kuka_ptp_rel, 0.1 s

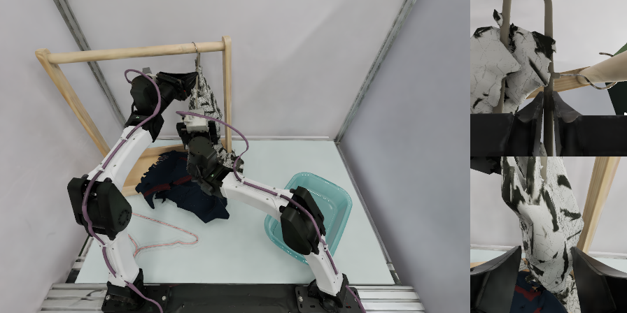R joints 55 124 109 30 51 -13, 447 113 363, 98 7 18, 7 -100 2, 61. L joints -9 111 111 11 16 -88, 561 136 484, 89 -42 19, -21 -1 98, 11. Camera -111 -7 825, 67 0 -74, 1 -100 0

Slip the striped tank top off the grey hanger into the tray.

R: PTP_REL {A1 0.01, A2 -0.04, A3 0.06, A4 -0.01, A5 0.00, A6 -0.02}
R: GRIP(62.0)
L: GRIP(0.0)
